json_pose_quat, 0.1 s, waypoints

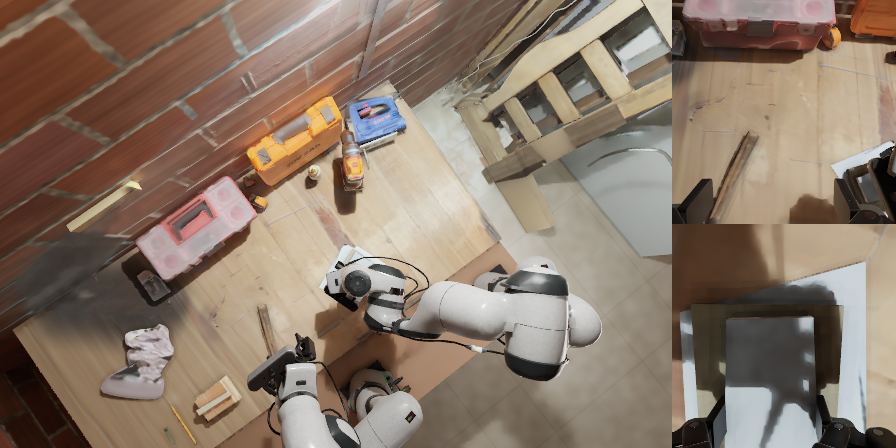R 358 80 34, 1 -1 -100, 95 32 1, 65. L 343 337 374, 47 -2 -88, 1 -100 3, 89. Camera 449 85 1373, 6 -5 -100, -61 -79 0
{"right": {"position": [0.358, 0.080, 0.034], "rotation": [0.007, 0.585, 0.811, -0.002], "gripper": 0.065}, "left": {"position": [0.343, 0.337, 0.374], "rotation": [0.015, 0.970, 0.011, 0.240], "gripper": 0.089}}

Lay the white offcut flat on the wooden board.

{"right": {"position": [0.356, 0.082, 0.030], "rotation": [-0.003, 0.578, 0.816, 0.000], "gripper": 0.024}}
